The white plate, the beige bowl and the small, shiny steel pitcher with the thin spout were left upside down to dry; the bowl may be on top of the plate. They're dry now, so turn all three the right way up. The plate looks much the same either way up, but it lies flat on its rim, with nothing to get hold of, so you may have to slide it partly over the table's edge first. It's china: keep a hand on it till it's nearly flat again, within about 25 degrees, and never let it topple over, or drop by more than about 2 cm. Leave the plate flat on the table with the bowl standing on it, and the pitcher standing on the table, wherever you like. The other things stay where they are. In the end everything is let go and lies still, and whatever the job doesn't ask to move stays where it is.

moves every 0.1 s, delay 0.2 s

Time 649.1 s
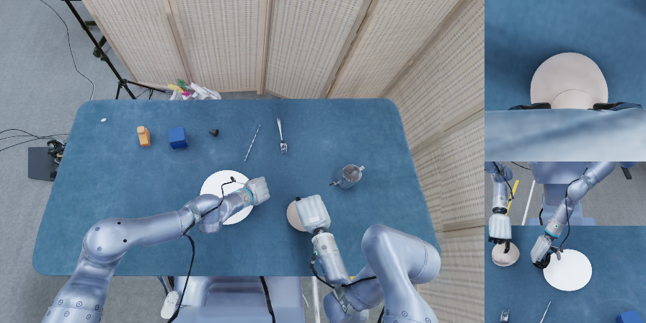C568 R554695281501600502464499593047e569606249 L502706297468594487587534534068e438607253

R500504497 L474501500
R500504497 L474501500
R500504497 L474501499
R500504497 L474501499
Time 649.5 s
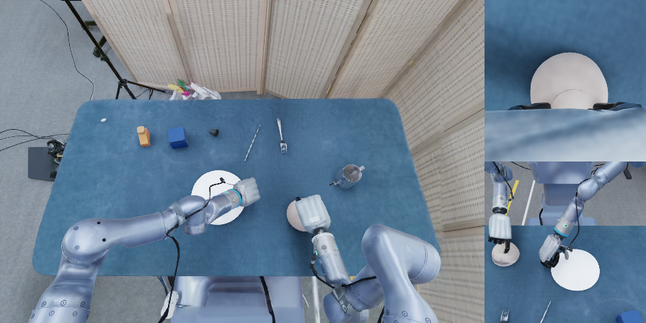C568 R554695281501600502464499593047e569606249 L495706296469594487587534534068e431607253

R500504497 L475501499
R500504497 L475501499
R500504497 L474501499
R500504497 L474501499
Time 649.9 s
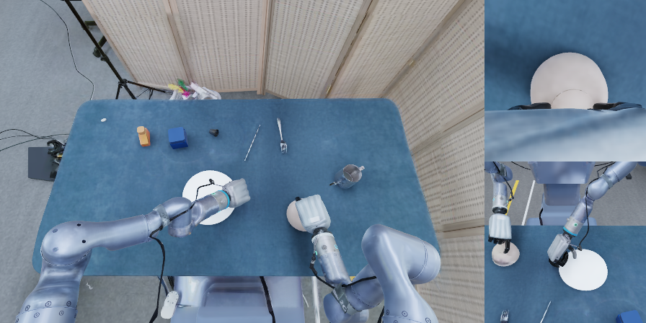C568 R554695281501600502464499593047e569606249 L486706295469594486587534535068e423607251

R500504497 L475501499
R500504497 L475501499
R500504497 L475501498
R500504497 L475501498
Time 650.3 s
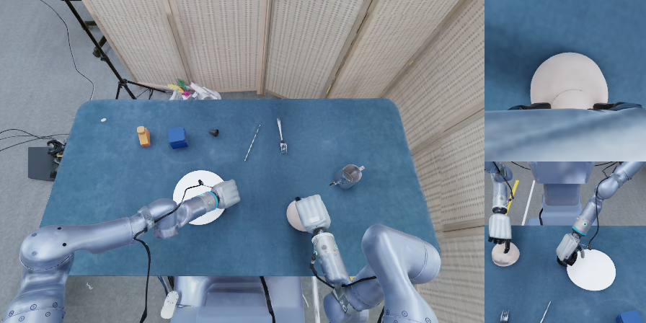C568 R554695281501600502464499593047e569606249 L478706294469594486587534535068e416606249

R500504497 L475501498
R500504497 L475501498
R500504497 L475501498
R500504497 L475501498
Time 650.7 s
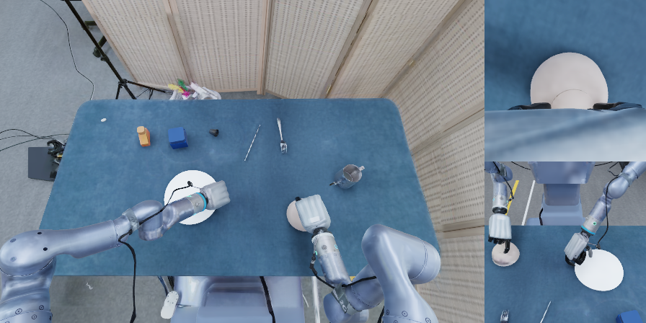C568 R554695281501600502464499593047e569606249 L469706293469594487587534535068e409605247

R500504497 L475501498
R500504497 L475501497
R500504497 L475501497
R500504497 L475501497
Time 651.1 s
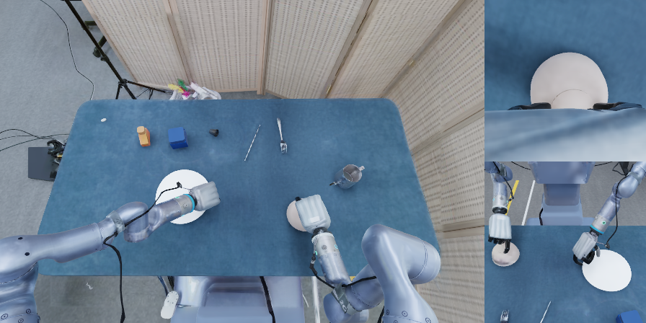C568 R554695281501600502464499593047e569606249 L461706292469594487587534535068e404603244

R500504497 L476501498
R500504497 L478500498
R500504497 L487492500
R500504497 L494485501
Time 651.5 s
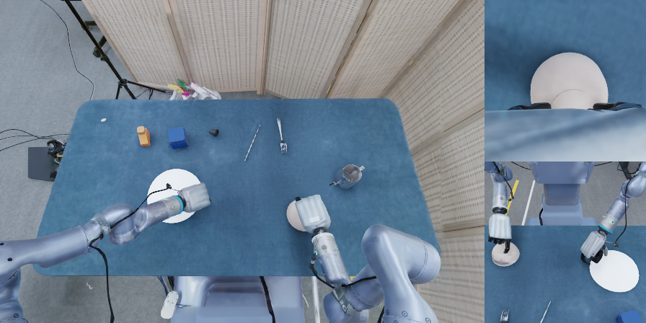C568 R554695281501600502464499593047e569606249 L453706291469594487587534535068e400600242

R500504497 L499482515500494500500
R500504497 L498484527499489501500
R500504497 L499490520500493501500
R500504497 L499495517500494502500
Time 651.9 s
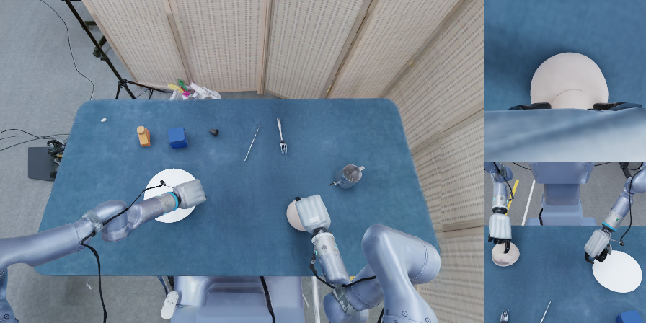C568 R554695281501600502464499593047e569606249 L450701294469594484585535540068e400595243

R500504497 L497499519499492501500
R500504497 L497497521500493501500
R500504497 L499498516500494501500
R500504497 L500499513499495501500
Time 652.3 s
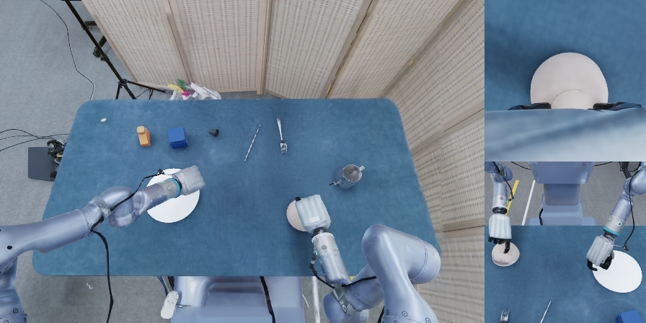C568 R554695281501600502464499593047e569606249 L449699303469593480579537549068e405592248

R500504497 L499500508499497500500
R500504497 L500499506500498500500
R500504497 L500499506500497500500
R500504497 L499499507500497501500
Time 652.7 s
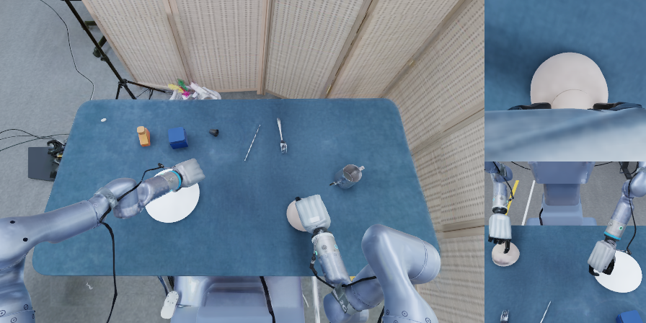C568 R554695281501600502464499593047e569606249 L449699308470593478576538554068e410590251

R500504497 L499499507500497501500
R500504497 L499499507500497500500
R500504497 L499499506
R500504497 L500500503
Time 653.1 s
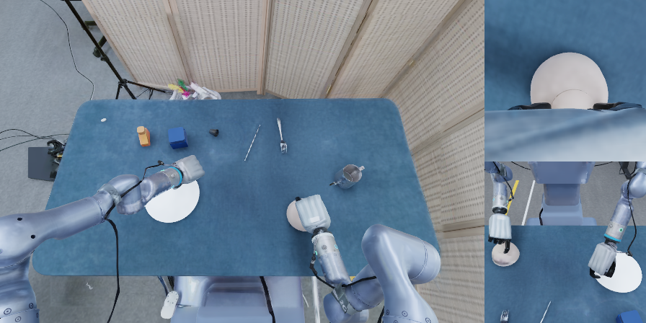C568 R554695281501600502464499593047e569606249 L448698311470592476573538557068e413590252

R500504497
R500504496
R500504497
R500504497
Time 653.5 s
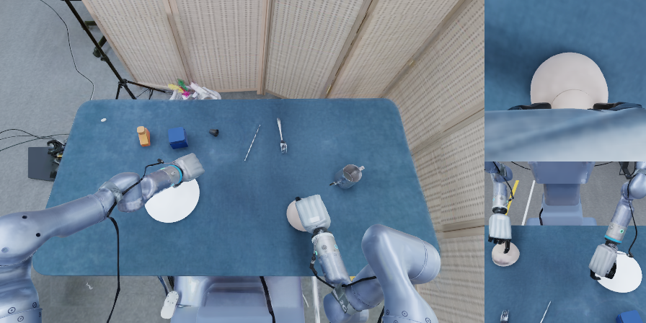C568 R554695281501600502464499593047e569606249 L448698312470592476572538557068e414590252

R500504497
R500504497
R500504497
R500504497
R500504497
R500504497
R500504497
R500504497
R500504497 L498503504500498500500
R500504497 L496506508500497500500
R500504497 L495509511499496500500
R500504497 L496510511499496500500
R500504497 L497508511500497501500
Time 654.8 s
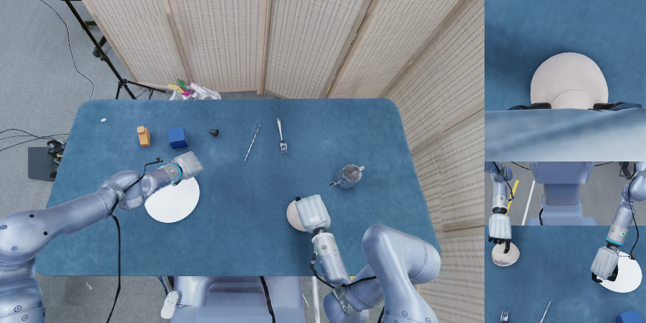C568 R554695281501600502464499593047e569606249 L446700314471592475570538560068e417590253

R500504497 L499507507
R500504497 L499506505500499500500
R500504497 L499506504
R500504497 L498507503500499500500
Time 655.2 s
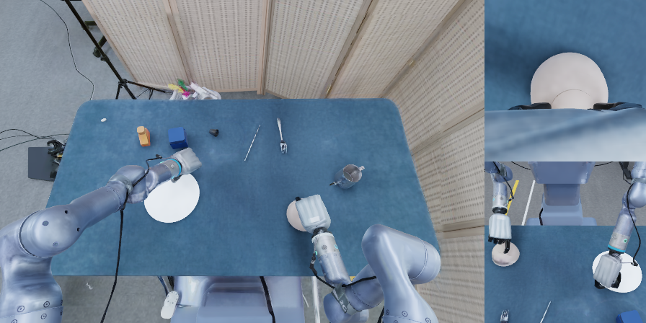C568 R554695281501600502464499593047e569606249 L445703318472592473567539563068e426591256

R500504497 L499505503
R500504497 L501506501
R500504497 L501506500
R500504496 L501506498
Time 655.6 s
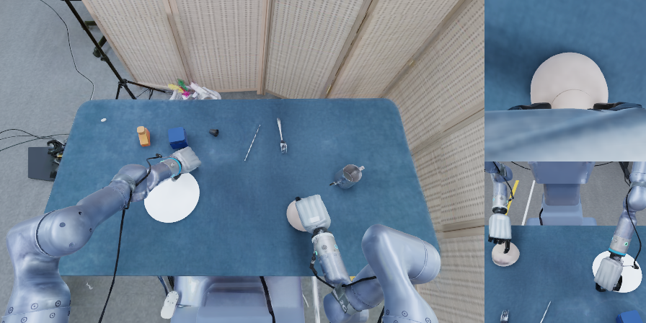C568 R554695281501600502464499593047e569606249 L444705320473592473566538564068e428593256

R500504496 L500504498
R500504497 L499503499
R500504497 L499503499
R500504497 L499503498
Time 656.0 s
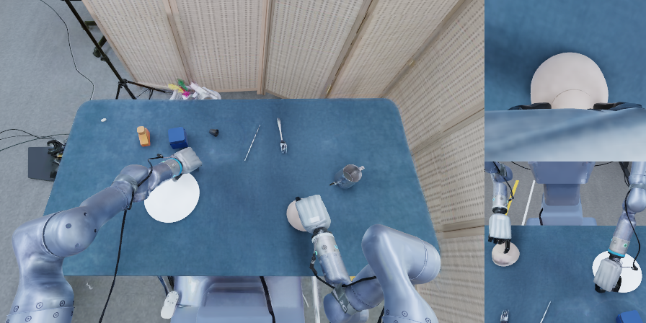C568 R554695281501600502464499593047e569606249 L444706320473592473567538564068e429595256

R500504497 L499502498
R500504497 L499502498
R500504497 L499503498
R500504497 L499502498
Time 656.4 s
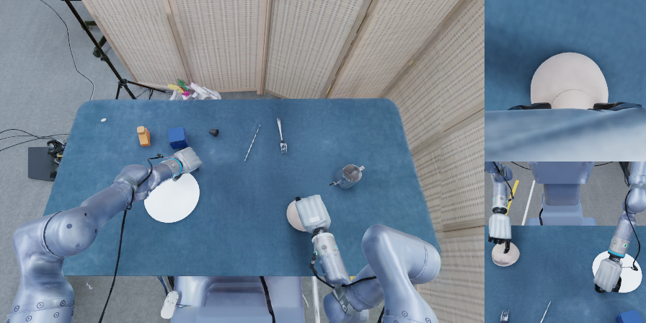C568 R554695281501600502464499593047e569606249 L444706320473592473567538564067e429595256

R500504497 L499502498
R500504497 L499502498
R500504497 L499502498
R500504497 L499502498
R500504497 L499502498
R500504497 L499502498
R500504497 L498501496
R500504497 L496500494
R500504497 L494500491
R500504497 L492501489
R500504497 L490501487
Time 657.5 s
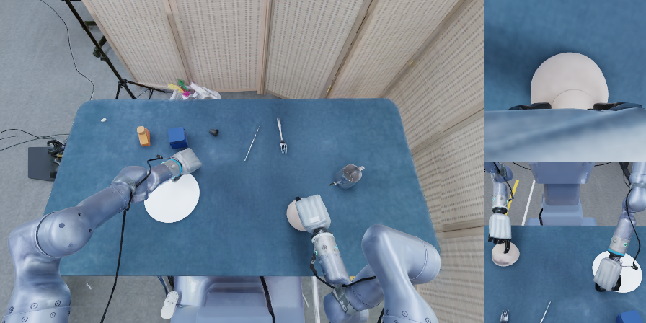C568 R554695281501600502464499593047e569606249 L444706319472592474567539563067e426595255

R500504497 L489501486
R500504497 L487501484
R500504497 L486501483
R500504497 L485501482
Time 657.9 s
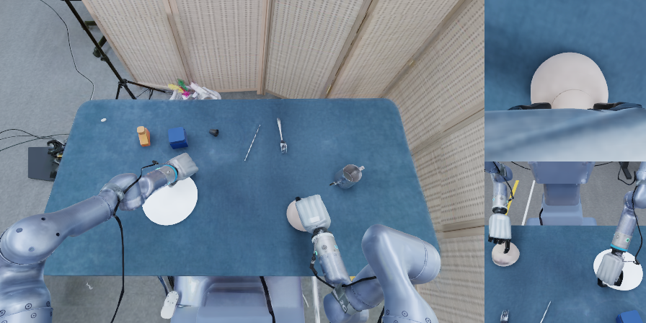C568 R554695281501600502464499593047e569606249 L441706314472592474567538563067e415596251

R500504497 L485501482
R500504497 L485501482
R500504497 L485501483
R500504497 L486501483
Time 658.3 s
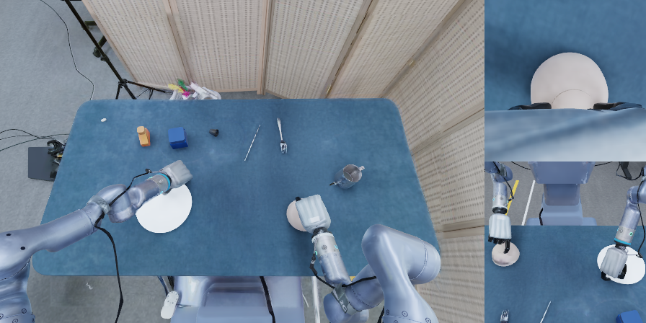C568 R554695281501600502464499593047e569606249 L436706307473592473567538564067e403599245

R500504497 L486501483
R500504497 L485501483
R500504497 L485501483
R500504497 L485501482
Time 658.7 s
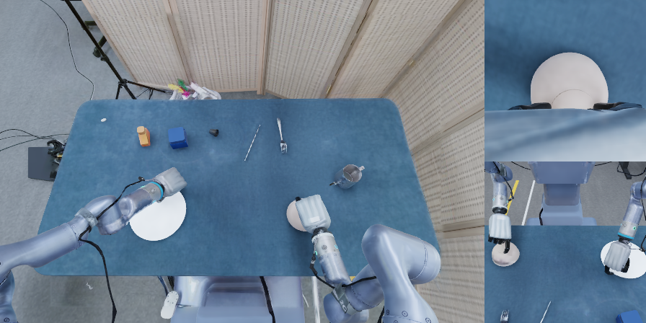C568 R554695281501600502464499593047e569606249 L432706300473593473567538564067e396601238

R500504496 L485501482
R500504497 L485501483
R500504497 L487501485
R500504497 L490501489
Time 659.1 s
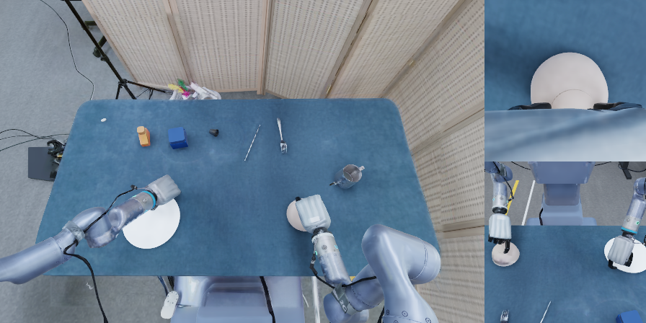C568 R554695281501600502464499593047e569606249 L427706293473593473567538564067e390602232

R500504497 L491501491
R500504497 L491500491
R500504497 L492501491
R500504497 L493501493
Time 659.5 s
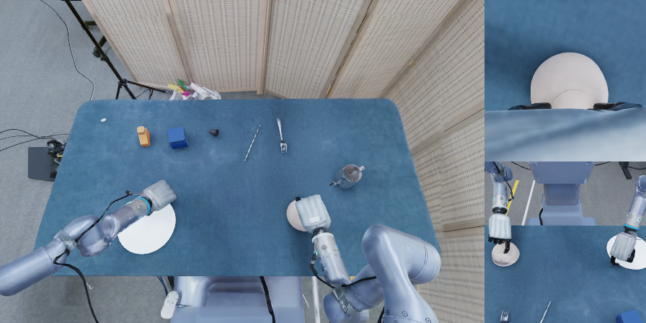C568 R554695281501600502464499593047e569606249 L424706289473593473567538564067e387602227

R500504497 L494501494
R500504496 L494501494
R500504496 L493501493
R500504497 L494500495
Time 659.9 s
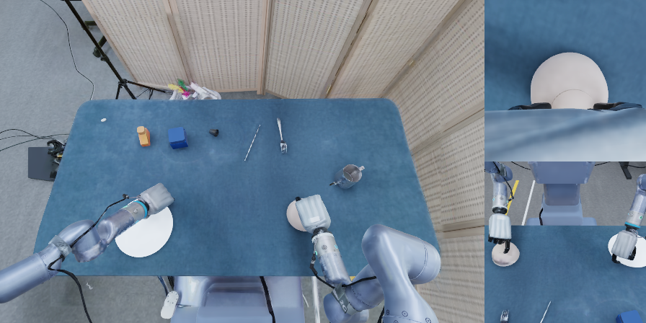C568 R554695281501600502464499593047e569606249 L423706286473593473567538564067e385602224

R500504497 L495501497
R500504497 L497501499
R500504497 L498501499
R500504497 L498501499
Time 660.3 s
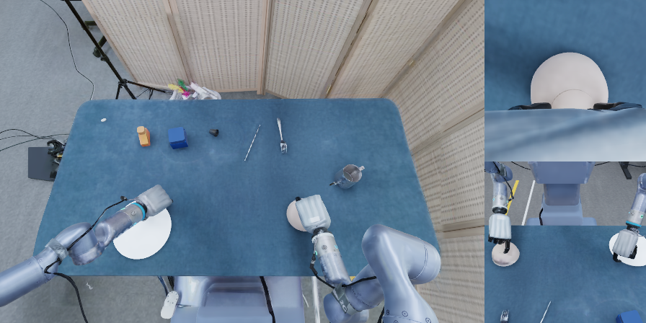C568 R554695281501600502464499593047e569606249 L422706285473592473567538564067e384602223

R500504497 L498501499
R500504497 L498500499
R500504497
R500504497
R500504497
R500504497
R500504497
R500504497
R500504497
R500504496 L497501497
R500504496 L495501494
R500504497 L491500489
R500504497 L487501485
R500504497 L486501484
R500504497 L486501483
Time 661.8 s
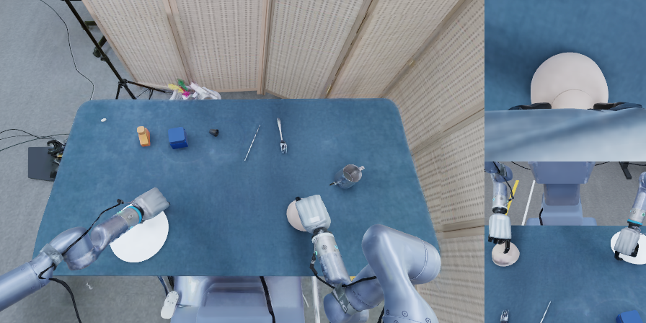C568 R554695281501600502464499593047e569606249 L419706282472592473567538564067e383602220

R500504497 L486501483
R500504497 L486501483
R500504497 L486501482
R500504497 L486501482
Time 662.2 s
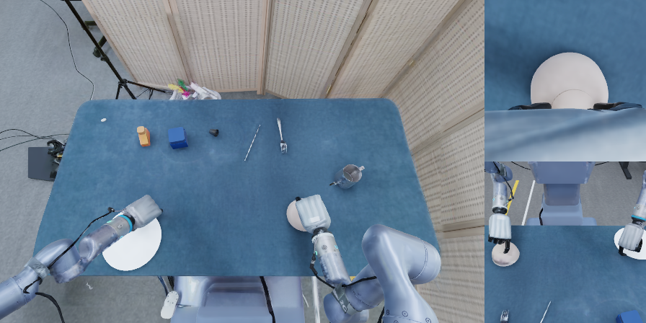C568 R554695281501600502464499593047e569606249 L413706276473592473567538564068e380600213

R500504497 L486501483
R500504497 L485501483
R500504497 L486501482
R500504497 L486501482
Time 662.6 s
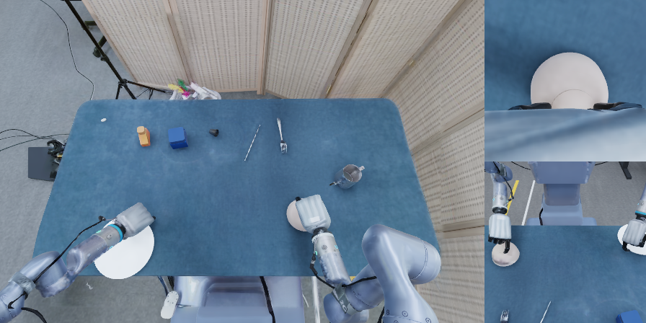C568 R554695281501600502464499593047e569606249 L408706269473592473567538564068e377599206

R500504496 L487501484
R500504496 L488501485
R500504497 L492500489
R500504497 L495499493
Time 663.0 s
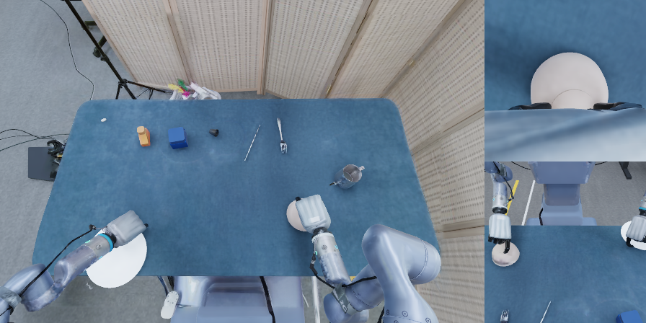C568 R554695281501600502464499593047e569606249 L403706263473592473567538564068e376597200

R500504497 L500488499
R500504497 L505476504
R500504497 L507474507
R500504497 L506477508
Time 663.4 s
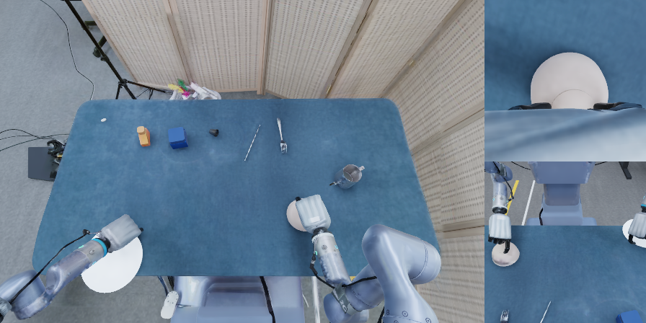C568 R554695281501600502464499593047e569606249 L400703260472592472566540564068e375593198

R500504497 L505487505
R500504497 L504495505
R500504497 L505498503
R500504496 L505498503
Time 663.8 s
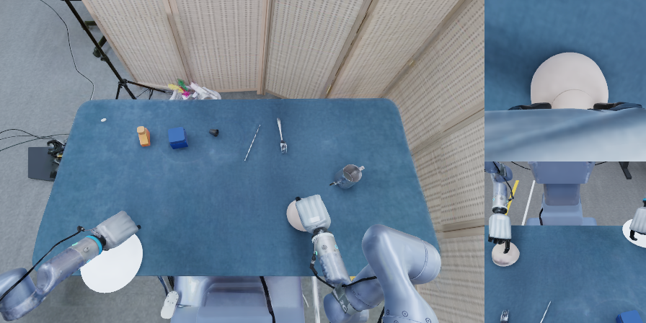C568 R554695281501600502464499593047e569606249 L401696262472592472566540564068e375587199

R500504496 L505498503
R500504497 L504498503
R500504497 L504499503
R500504497 L502499502
R500504497
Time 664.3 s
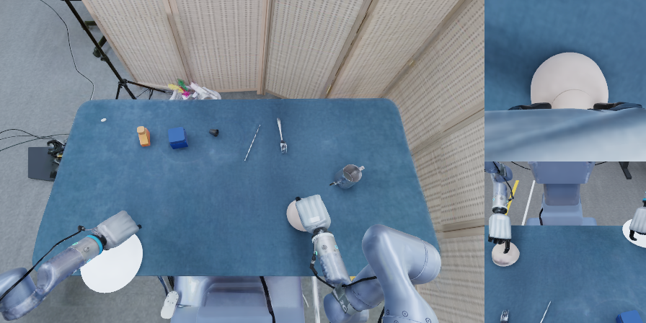C568 R554695281501600502464499593047e569606249 L402696262472592473566539564068e375587200

R500504496
R500504496
R500504497
R500504497
R500504497 L499499498500502502500
R500504497 L498499495500505503500
R500504497 L495498490500511506500
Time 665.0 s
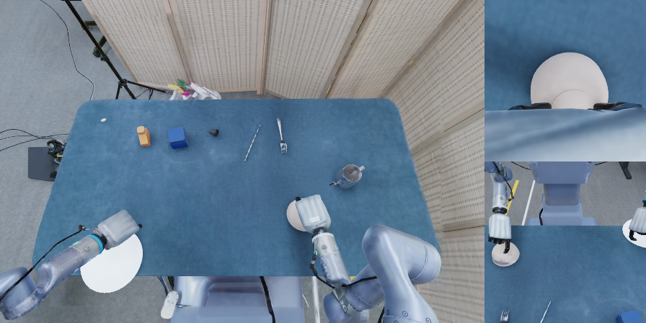C568 R554695281501600502464499593047e569606249 L402696262472592473567539564068e375586200

R500504496 L493497485499515508500
R500504496 L493497484499517509500
R500504497 L493496484500518509500
R500504497 L493496483500518509500
